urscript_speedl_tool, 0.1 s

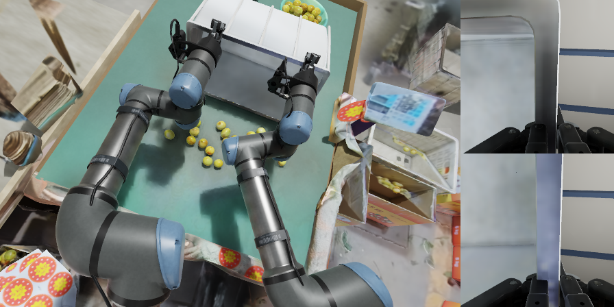R 341 559 547, 31 17 94, 2 -98 18, 8. L 67 569 631, 30 17 94, 2 -99 17, 8. Camera 858, 15 92 35, 99 -16 0

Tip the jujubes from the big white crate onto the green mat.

speedl(in_tool([0.000, 0.005, 0.001, 0.00, 0.00, 0.00]), a=5) # right
rq_move(254) # right
speedl(in_tool([0.000, 0.000, 0.000, 0.00, 0.00, 0.00]), a=5) # left
rq_move(255) # left
